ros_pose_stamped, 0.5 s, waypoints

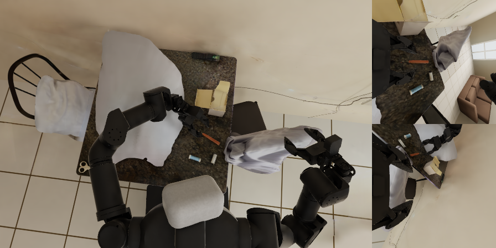R 375 -438 241, 74 33 -59, 39 -92 -3, 92. L 418 -78 64, -38 -60 -71, -84 53 0, 50. Camera 131 11 1278, 26 0 -97, 1 -100 0
right_pose: {position: {x: 0.3751, y: -0.4383, z: 0.2411}, orientation: {x: -0.876, y: -0.170, z: -0.440, w: 0.103}}
right_gripper: {position: 0.0924}
left_pose: {position: {x: 0.4177, y: -0.0785, z: 0.0638}, orientation: {x: 0.446, y: -0.810, z: 0.184, w: 0.333}}
left_gripper: {position: 0.0496}

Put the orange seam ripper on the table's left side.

left_pose: {position: {x: 0.3990, y: -0.1053, z: 0.0221}, orientation: {x: 0.445, y: -0.811, z: 0.183, w: 0.333}}
